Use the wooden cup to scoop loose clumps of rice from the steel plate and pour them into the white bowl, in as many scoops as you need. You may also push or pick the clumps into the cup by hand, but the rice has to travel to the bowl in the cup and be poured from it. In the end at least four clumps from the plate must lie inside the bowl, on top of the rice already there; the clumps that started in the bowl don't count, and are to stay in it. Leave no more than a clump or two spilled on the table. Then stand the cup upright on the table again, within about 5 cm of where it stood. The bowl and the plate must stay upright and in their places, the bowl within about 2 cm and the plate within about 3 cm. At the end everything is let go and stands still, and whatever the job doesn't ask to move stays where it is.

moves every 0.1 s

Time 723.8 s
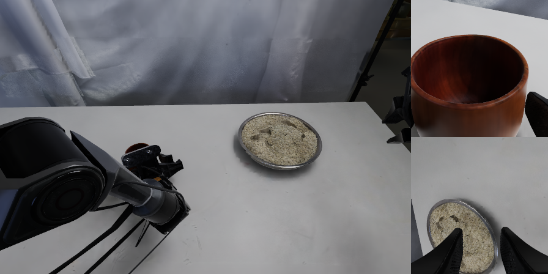C542 R584574332508586550494550414031 L455617355456533583588501547089

L498497500
L498496500
L497496500
L497496500
L503491491
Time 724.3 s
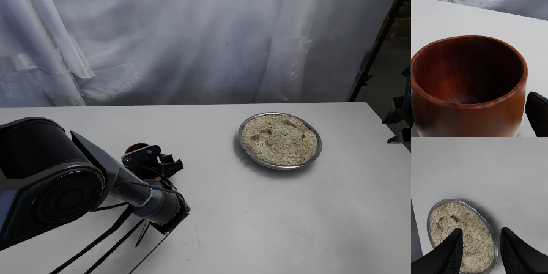C542 R584574332508586550494550414031 L455617355455532583588501547089

L509486481
L514472472498502499500
L514460468496504499500
L510448469494508498500
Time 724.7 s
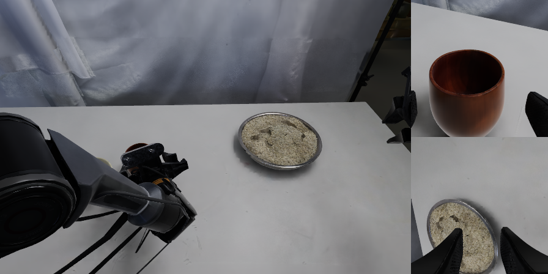C542 R584574332508586550494550414031 L460607347458533585590500544089

L508444471491512497500
L491449469491516498500
L475456465491518498500
L456470464493518500500
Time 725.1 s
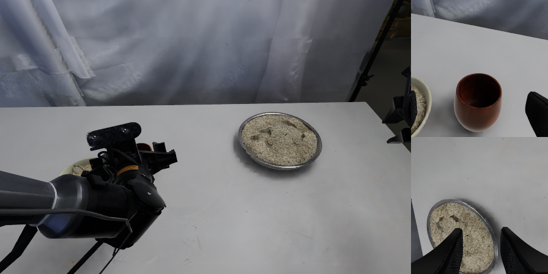C542 R584574332508586550494550414031 L456588337473540587595499530089

L446479466495518500500
L441485467496518501500
L442486467497518501500
L454489472497516501500
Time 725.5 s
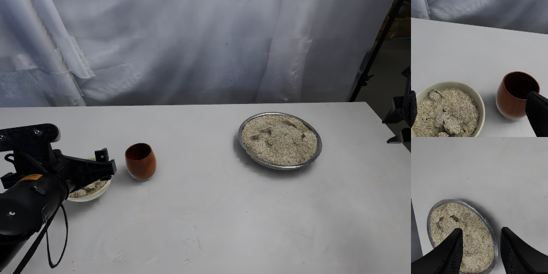C542 R584574332508586550494550414031 L436581326488543590599498514089

L465493476497514501500
L483498485497510502500
L495502491497506502500
L501504496498504501500
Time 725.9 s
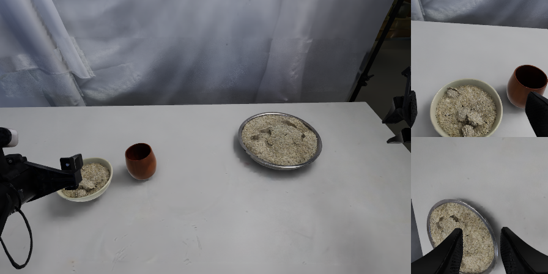C542 R584574332508586550494550414031 L429579322496544590600500505089

L501503497
L501503497
L500503497
L500503497
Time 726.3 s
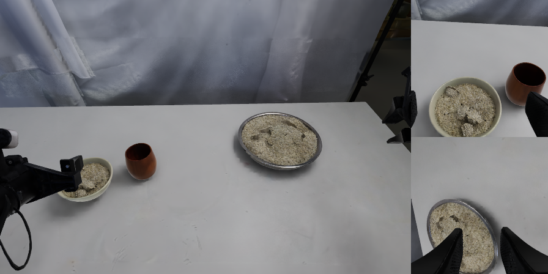C542 R584574332508586550494550414031 L430579322497545589600500503089

L500502498
hold
hold
hold
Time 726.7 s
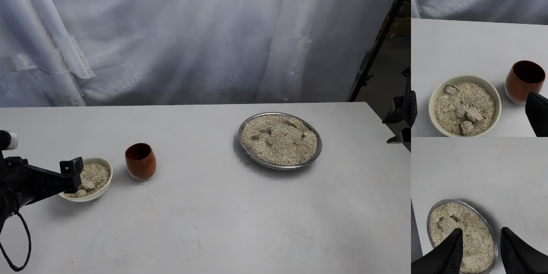C542 R584574332508586550494550414031 L430580322498545589600499503089

hold
hold
hold
hold
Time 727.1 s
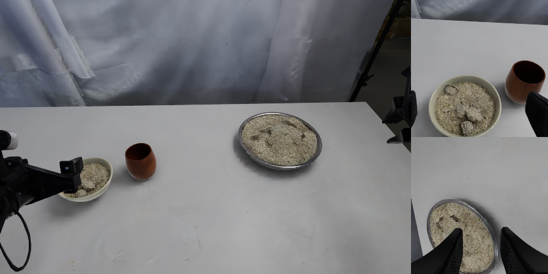C542 R584574332508586550494550414031 L430580322498545589600499503089

hold
hold
hold
hold
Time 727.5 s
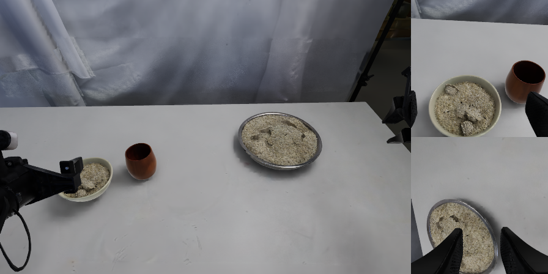C542 R584574332508586550494550414031 L430580322498545589600499503089

hold
hold
hold
